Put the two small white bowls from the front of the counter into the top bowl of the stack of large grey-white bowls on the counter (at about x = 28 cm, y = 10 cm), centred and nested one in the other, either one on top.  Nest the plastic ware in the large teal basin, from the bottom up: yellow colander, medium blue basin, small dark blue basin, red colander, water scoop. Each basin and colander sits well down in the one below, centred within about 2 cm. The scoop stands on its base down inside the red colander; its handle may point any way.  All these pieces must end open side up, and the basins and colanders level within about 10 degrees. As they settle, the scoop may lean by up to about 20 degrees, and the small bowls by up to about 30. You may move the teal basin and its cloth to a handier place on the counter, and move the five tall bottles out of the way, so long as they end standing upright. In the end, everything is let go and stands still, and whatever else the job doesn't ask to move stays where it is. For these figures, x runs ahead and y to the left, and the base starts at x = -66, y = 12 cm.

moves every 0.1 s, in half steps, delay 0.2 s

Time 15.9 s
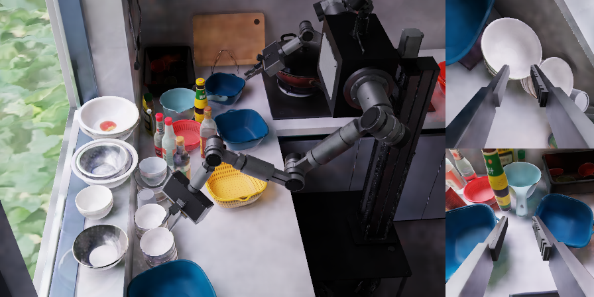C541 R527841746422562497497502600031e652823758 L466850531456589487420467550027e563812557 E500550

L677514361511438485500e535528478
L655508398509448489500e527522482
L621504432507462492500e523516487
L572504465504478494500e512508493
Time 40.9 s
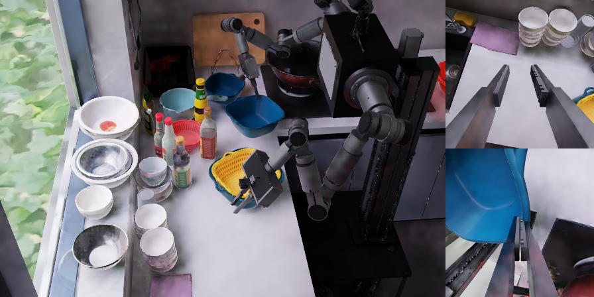C541 R540850719529589466484540590002e568821769 L512823540443582489473494596027e579824541 E500550

hold
hold
R492494473496496502499e489498485
R468478406490494499499e453488445
R451456332488490499499e416468400
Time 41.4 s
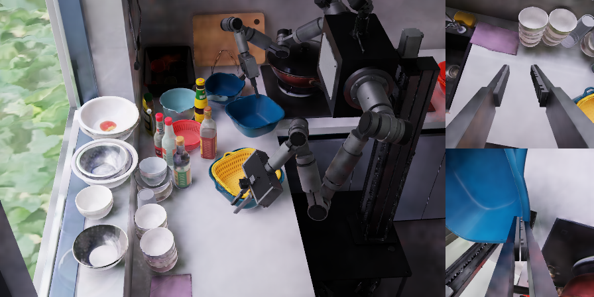C541 R538849714530589465482542589002e562819762 L512823540443582489473494596027e579824541 E500550

R451436293490486503499e402444372
R467430296496484506499e412428366
R485440333502486506499e433426386
R497462398504492506499e463448427
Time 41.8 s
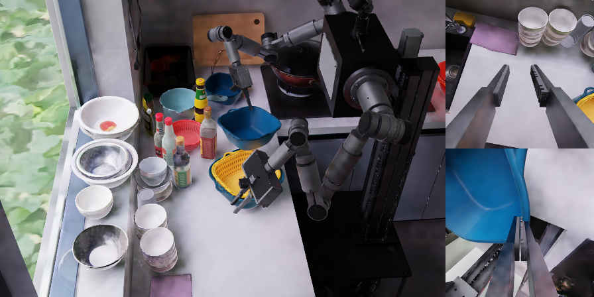C541 R530837673532587463474546585002e549810744 L512823540443582489473494596027e579824541 E500550

R501484460e488478471
R499496492
hold
hold
